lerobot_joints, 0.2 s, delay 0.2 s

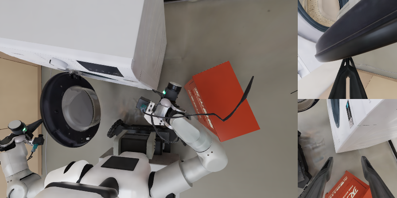R joints -91 -61 63 -11 93 24 65, 320 -123 767, 42 58 -70, 90 -37 23, 41. L joints -75 118 -81 4 30 -26 -58, 189 422 693, 60 -23 -76, -69 32 -65, 0. Camera 310 -192 1236, 0 16 -99, 3 -99 -16
{"right_j1.pos": -90.6, "right_j2.pos": -61.3, "right_j3.pos": 62.7, "right_j4.pos": -10.5, "right_j5.pos": 93.0, "right_j6.pos": 23.5, "right_j7.pos": 64.6, "right_grip.pos": 99, "left_j1.pos": -75.0, "left_j2.pos": 117.9, "left_j3.pos": -81.1, "left_j4.pos": 4.3, "left_j5.pos": 30.4, "left_j6.pos": -26.3, "left_j7.pos": -58.2, "left_grip.pos": 0}

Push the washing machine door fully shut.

{"right_j1.pos": -90.6, "right_j2.pos": -61.3, "right_j3.pos": 62.7, "right_j4.pos": -10.5, "right_j5.pos": 93.0, "right_j6.pos": 23.5, "right_j7.pos": 64.6, "right_grip.pos": 99, "left_j1.pos": -77.0, "left_j2.pos": 111.1, "left_j3.pos": -78.2, "left_j4.pos": -11.8, "left_j5.pos": 28.7, "left_j6.pos": -27.3, "left_j7.pos": -56.7, "left_grip.pos": 0}
